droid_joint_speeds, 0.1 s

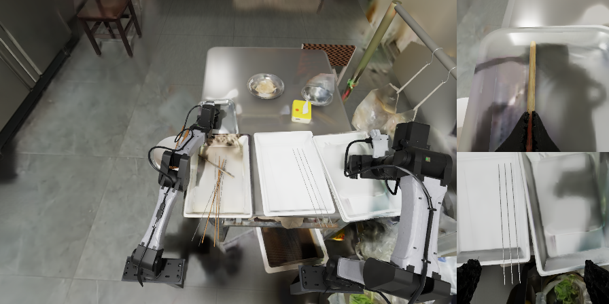R joints -14 78 98 -84 -6 -13, 276 -357 305, 45 0 -89, 0 -100 0, 94. L joints -14 163 140 -11 -14 -9, 707 175 25, 83 3 -55, 4 -100 0, 6. Camera -105 41 951, 55 3 -84, 5 -100 0

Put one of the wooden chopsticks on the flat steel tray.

[0.00, 0.00, 0.00, 0.00, 0.00, 0.00, 0.00, -0.01, 0.07, 0.12, -0.03, 0.04, 0.01, 1.00]
